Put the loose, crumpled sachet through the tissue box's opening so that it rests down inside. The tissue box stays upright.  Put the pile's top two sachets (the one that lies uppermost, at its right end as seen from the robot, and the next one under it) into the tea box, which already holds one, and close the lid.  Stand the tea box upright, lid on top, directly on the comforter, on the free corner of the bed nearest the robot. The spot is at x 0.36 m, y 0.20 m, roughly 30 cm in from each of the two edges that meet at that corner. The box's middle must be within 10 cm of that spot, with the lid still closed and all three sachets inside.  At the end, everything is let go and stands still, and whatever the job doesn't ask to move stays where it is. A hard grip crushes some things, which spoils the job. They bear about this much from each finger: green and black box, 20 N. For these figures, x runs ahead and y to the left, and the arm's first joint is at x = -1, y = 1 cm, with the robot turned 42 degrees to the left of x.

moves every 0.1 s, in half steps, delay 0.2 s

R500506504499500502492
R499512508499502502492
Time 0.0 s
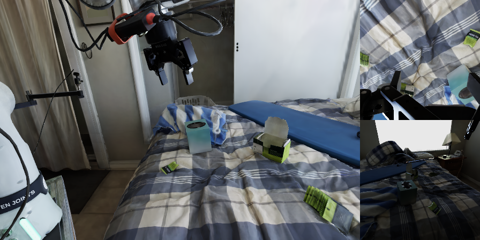C520 R497528375521596516427505568088e372446322

R497536527498506505494
R495556546494510508500
R494590576492516514500
R495618599490520517500
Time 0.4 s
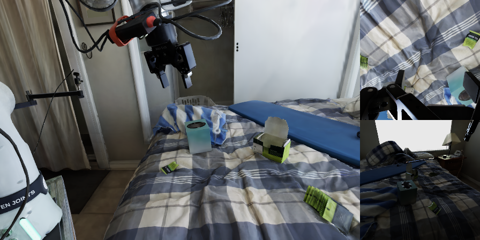C520 R496531375520597514427505569079e374445324

R496640615488522521500
R497652622487524523500
R501656623487526525500
R505654625487528525500
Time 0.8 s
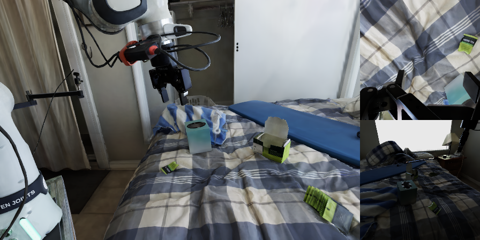C520 R493547388512599508433503574079e385442332

R510650628487528525500
R511650630487528525500
R512652633486528526500
R511654635486528526500
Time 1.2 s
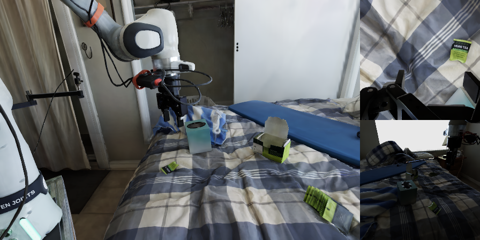C520 R489569404501600499442501581079e404442349

R512654633487528525500
R509652629487528525500
R508632613487524523500
R506610597488522521500
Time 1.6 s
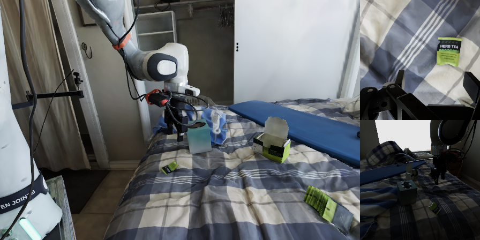C520 R488591421489599493452500588079e423451367

R509572572491516516500
R509542552492512512500
R508514535497508507500
R507498523498506505500
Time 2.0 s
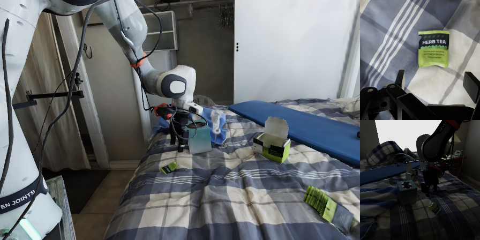C520 R488608433480597490459501591079e435464381

R502490514498506504500
R500488511498506504500
R498490510498506504500
R496492509498504504500
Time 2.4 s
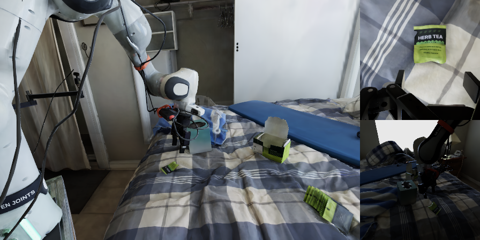C520 R489610435479597489460502592079e438467383

R499492508
R499496506
hold
hold
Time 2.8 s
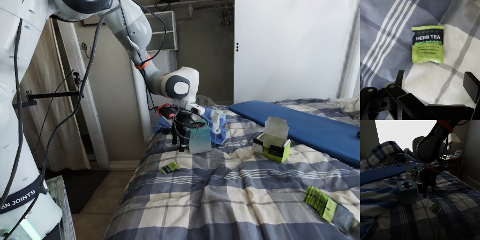C520 R489609436477597489462502592079e438467383

hold
hold
hold
hold
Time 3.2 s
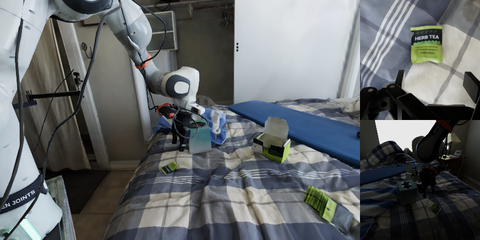C520 R488609437477597489462502593079e438467383

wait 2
R497514497
R494530495
R485560489500502500500
R481588485
R481594485
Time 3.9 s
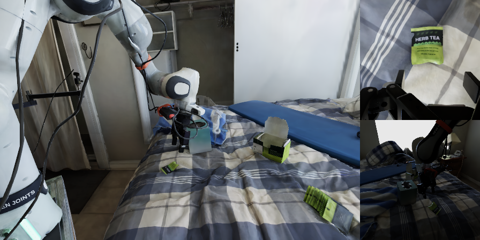C520 R488610436476596488462502593079e438468384

R480590486
R483574490
R485558493
R491534496
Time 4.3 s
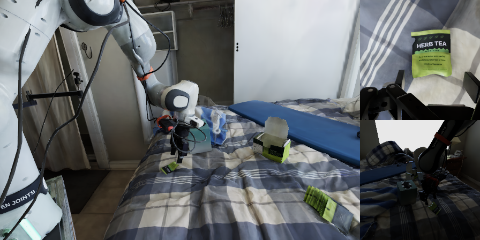C520 R485623434475596487463503593079e441473387

R496516498
R496512498504500495460
R496512498504500495460
R497512497503500497460
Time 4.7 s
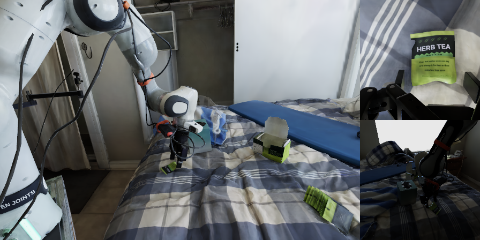C520 R484627434475596488463502593078e443476388

R499518487502500496460
R501520478499500497460
R501520478500500496460
R501520478499500497460
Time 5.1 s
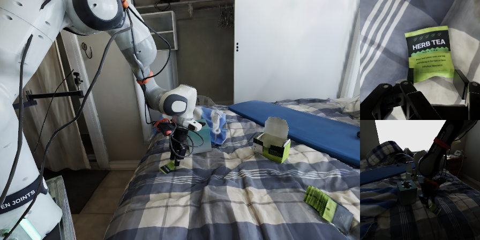C520 R484626436475596489464501593056e442475388

R501520478499500497460
R501520478
R501520478
R501520478
R501520478
R501520478
R501520478
R501520478
R503520479
R503520479
R503520479
R503520479
R503520479
R503520479
R503520479
R503520479
R503520479
R503520479
R503502479
R503484479
R504450482508490493490
R507416485516482490490
R510368493532462484490
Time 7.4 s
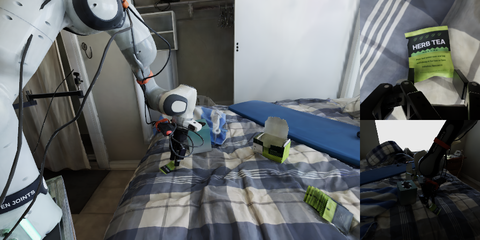C520 R484626436475596489464501593055e442474387

R507330499543444478490
R506308507551434475460
R502304510556430473461
R510324522556428473468
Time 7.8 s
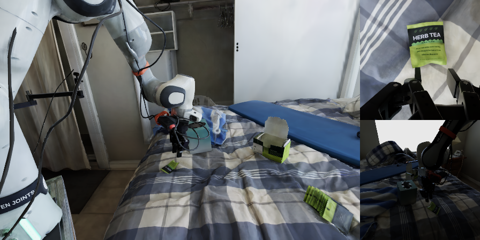C520 R488613438483599499448491585035e438466381

R500500500500500500476
R500500500500500500486
R493534497491508505500
R494532499492504503500
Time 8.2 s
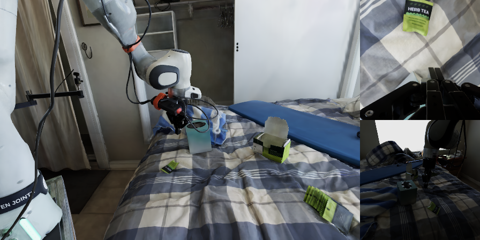C520 R491592443489598518429480567002e430455370

R504514500
R513498501
R513492499
R511490500498498495500
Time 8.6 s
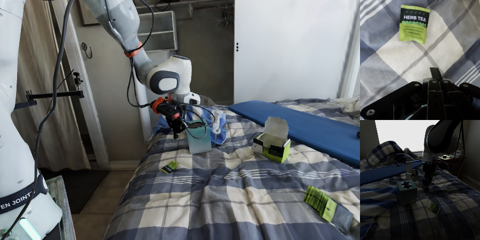C520 R488598443486598516432479570000e432457371

R507492499
R503494499
R501496498
R499496497
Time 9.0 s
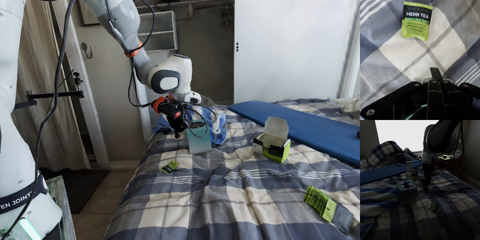C520 R490597443488598516431480570000e432457372

R499496497
R499496497
R503502484504488511522
R504508471507474523522
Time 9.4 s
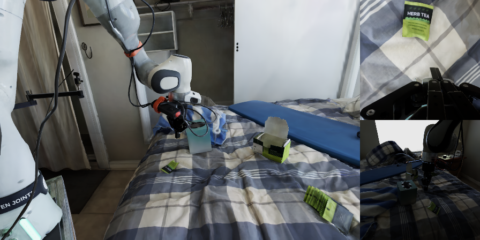C520 R490597443488598515431481570000e432457372

R512516459514458537518
R520526461521448551508
R528538473526440558500
R529550489531438562500
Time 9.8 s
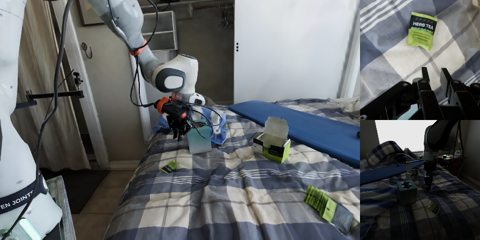C520 R490597437477597513425474561022e436458370

R530560507533438563500
R529566518534438566500
R528576521530442560500
R529584522530446555500
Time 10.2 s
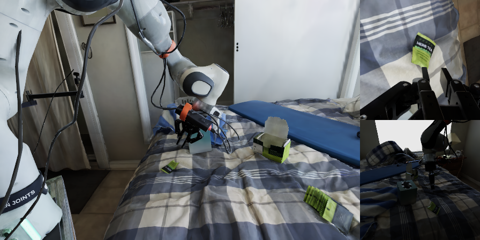C520 R493601429447585509422448535021e450470368

R526584525527458543500
R522580525524468535500
R519556526520480524500
R515530524516488514500
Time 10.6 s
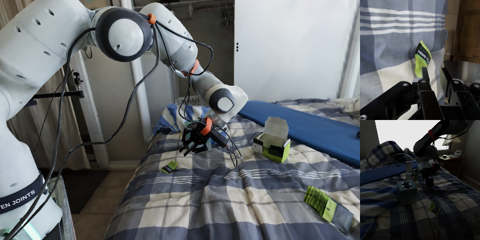C520 R494610428427569499432428511021e464493372

R513512524514494508500
R511498520513496506500
R507494519513496506500
R504498515511496505500
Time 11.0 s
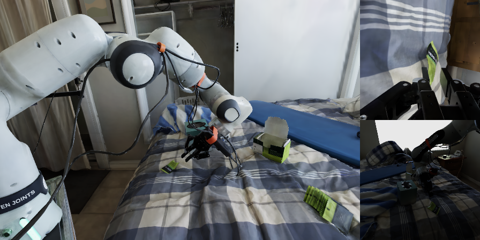C520 R496616429423564497436423506021e467506374

R501504512509498504500
R499508506507500503500
R498506504
hold
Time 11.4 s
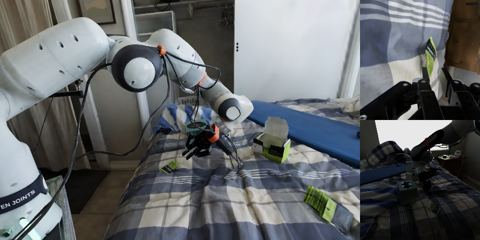C520 R497615431422563498437423502021e467508374

hold
R500494500
R499494502
R497494501
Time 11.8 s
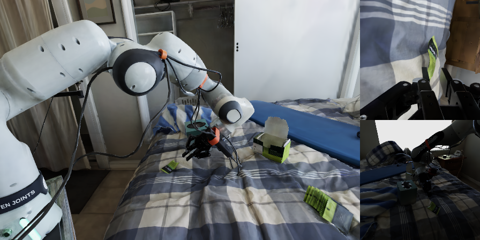C520 R497617431422562499438422500021e468510374

R496496500
R496496498
R496496498
R496496498
R481508498
R466520498
R452530498
R449536501
R460526502
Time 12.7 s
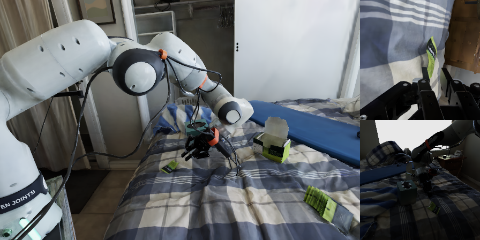C520 R495617431421561499439421500021e468509374

R464520501
R469516501
R473512501
R476510500
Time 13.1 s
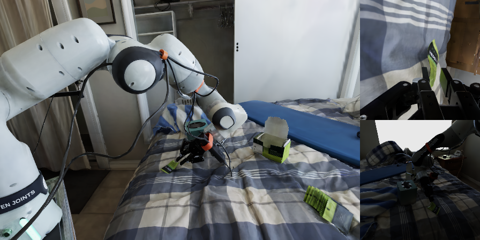C520 R489622431421561498439421501021e468508374

R476508500503500499500
R478508501
R481508502
R483500503503502508500
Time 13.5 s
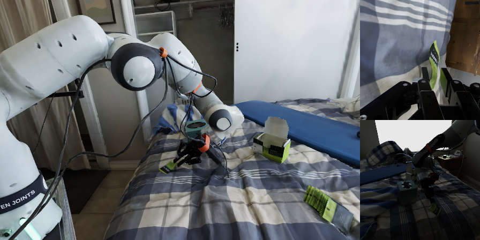C520 R486623430420560498440420501021e467506374

R482494505501502516500
R487494505501502516500
R496500505501502512500
R503508508502502505479
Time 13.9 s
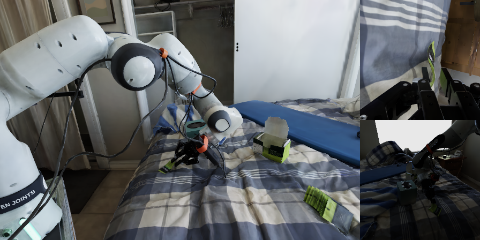C520 R483622430418557497443418501021e467507374

R505510509503504503479
R505510509503504503482
R503508508503502503492
R504510506502502501492
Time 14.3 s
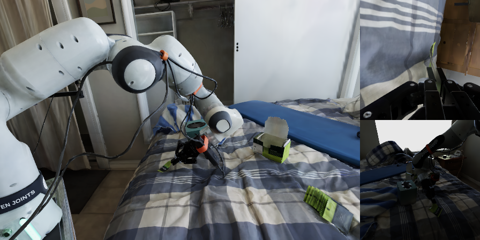C520 R482621430416555497445416501008e468508374

R505508504502502501493
R503506503
R503506503
R503504503
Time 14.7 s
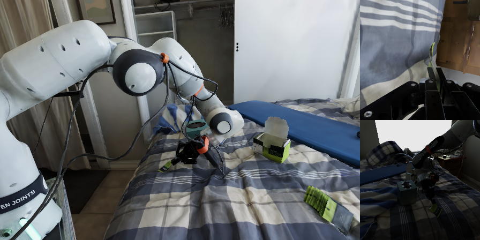C520 R482622430415553498447415501007e468510374

R502504505
R502504505
R503504503
R503504503
R503504503
R503504503
R503504503
R503504503
R503504503
R503504503
R503504503
R503504503
R503504503
R503504503
R503486503
R501468503
R503440503498504495493
R505410504497508492493
R505368504490526478493
R499332497484542468493
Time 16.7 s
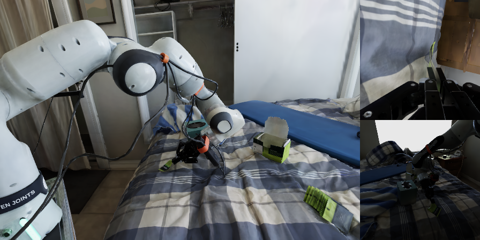C520 R484621432416555500445416500007e467507374

R490300489476556461493
R479280477471562458493
R471302476468568455493
R464332477467572452493
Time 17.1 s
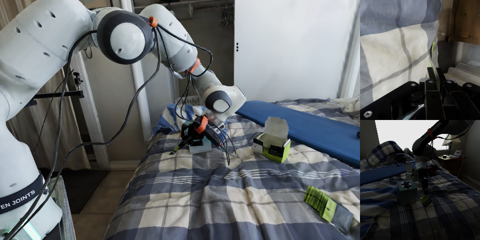C520 R493603442430570517432428515007e461488371

R465374484467578448493
R468404492466582445493
R477426503465586442493
R485442504466584445493
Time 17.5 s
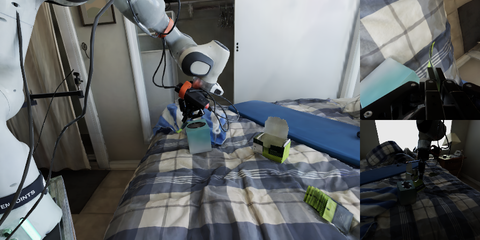C520 R499578449463588529427452549006e442461366

R481464489472562461494
R492478490474556464494
R500492476478544475494
R515496482477548472494
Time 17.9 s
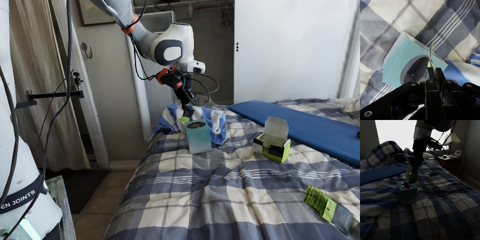C520 R501568459501596527442478579006e426452367

R511500481480542476494
R526502505478550470494
R522504501481540478494
R543506526478548470494
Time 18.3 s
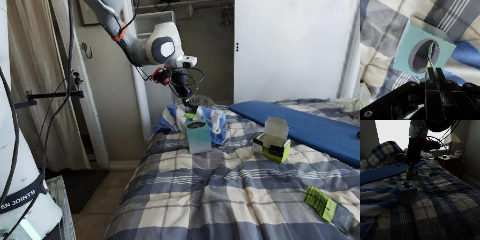C520 R504565463521596519458491591006e423451370

R549514522477544474494
R554518516476542476494
R543520497478530486494
R535516476480522491494
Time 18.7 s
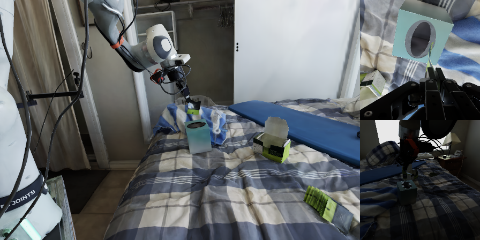C520 R507564471537592511476498597006e422454377

R529510460483516494494
R523504449484512497494
R518504447484510497494
R513504447483510499494
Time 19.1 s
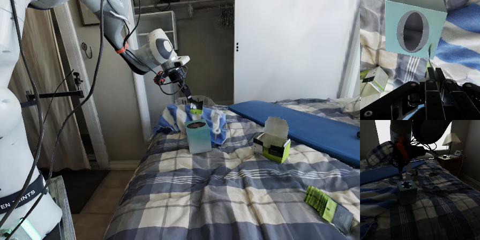C520 R510566476541591507483501598006e424458383

R508504453485508500494
R500504465488506501494
R497502477491504500494
R495500487
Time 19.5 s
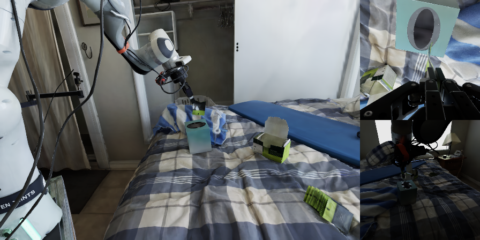C520 R513566472542591501486506599006e424458383

R494498493
R496498498
hold
hold
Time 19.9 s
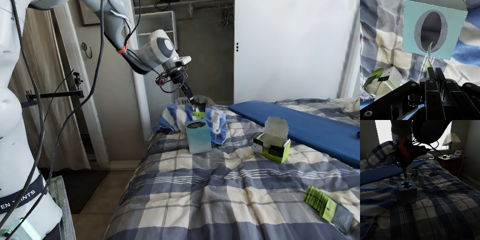C520 R512567470542591497487509599006e424458383

hold
hold
hold
hold
hold
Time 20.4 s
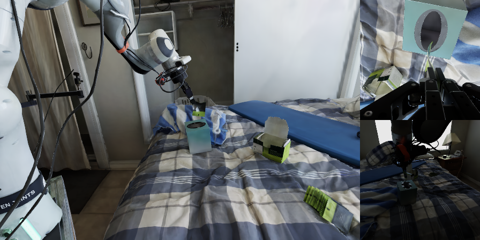C520 R512566470542591498487509599006e424458383

hold
R499514497504496500494e501498494
R496540494514492498494e504496491
R493552492519490498494e506496487
R493546490516492499494e506496487
R493530490513494501494
R497510497508496501494
R497500501508498501494
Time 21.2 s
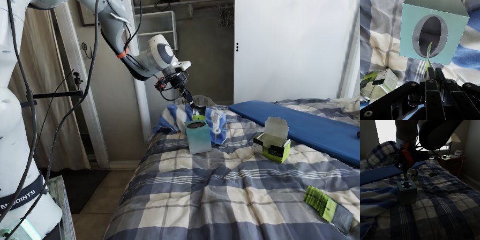C520 R512572469543590503484504599006e424458382

R497498503506498501494
R497500503506498501494
R496502500
R496502498
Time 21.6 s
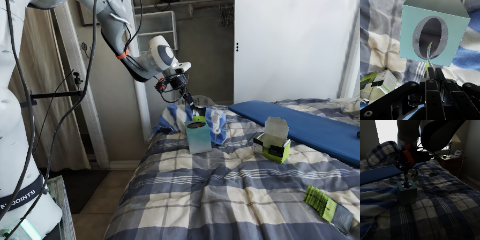C520 R512572469543590505483503599006e424458382

hold
hold
hold
hold
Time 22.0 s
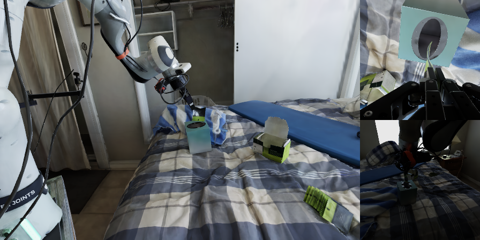C520 R512573468543590507483501599006e425457381

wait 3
R500512500
R497524501
R495546502
R494564504
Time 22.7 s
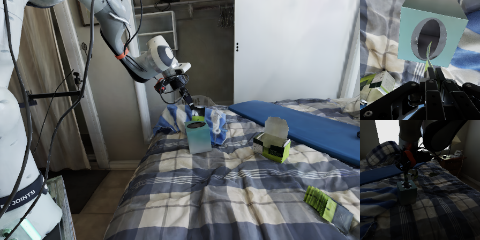C520 R511573468543590507483501598006e425457381

R493578506
R494586508
R498576510
R502566510
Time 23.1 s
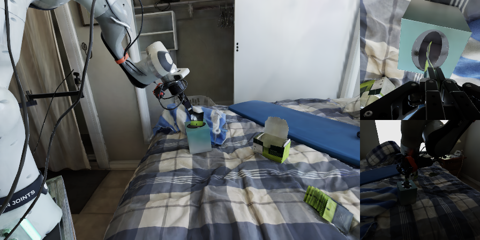C520 R509579468542590507482501598006e426459382

R507542510
R510524511
R513512510500500496521
R513506510500500496521
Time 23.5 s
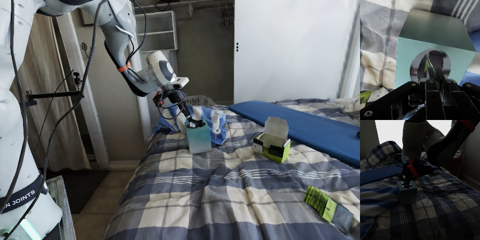C520 R507588467541591507482501598006e427462385

R513506510500500496519
R511508509502502496510
R510508511
R508508510
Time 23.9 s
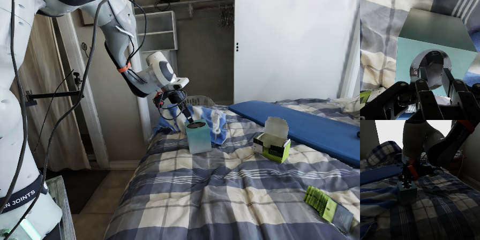C520 R508588467542590507482501598026e427462386

R507506508
R507504508
R505500504
hold
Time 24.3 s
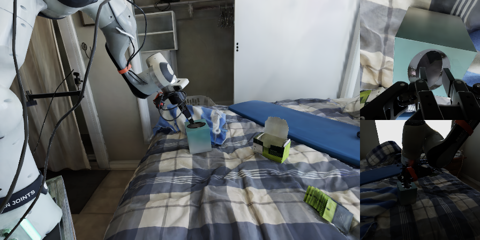C520 R508589468543590507483500599027e427463387

hold
hold
hold
hold
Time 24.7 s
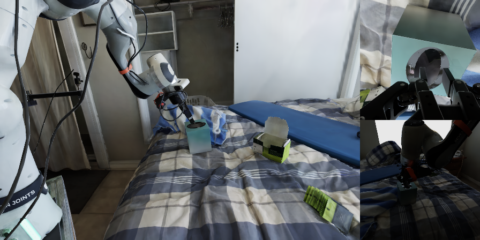C520 R509589469543590507483500599027e427463387

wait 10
R495482496
R491466496
R497436483498498499500
R501412468496498498500
R539426423489496495500
R575450387484492491500
R609478356481490489500
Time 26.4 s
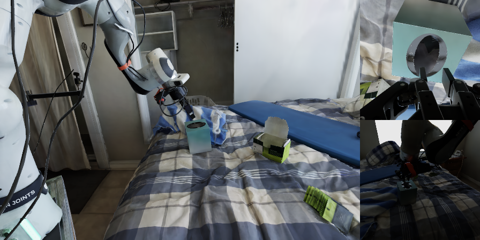C520 R511582469545589508483500599027e426461385

R631498342480488486500
R636512345482486487500
R633518352484486486500
R630532359483486490500
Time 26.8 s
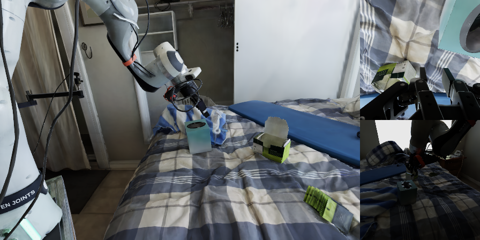C520 R528577449551586502481509598027e428458379

R628544363482486492500
R629558365479484493500
R636564369479484493500
R644568372480484491500
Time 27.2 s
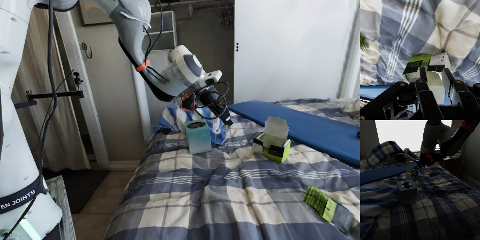C520 R547580424556583497479518596027e435460375

R647570374480484491500
R649570374478484490500
R652570373478484490500
R652570378478484490500
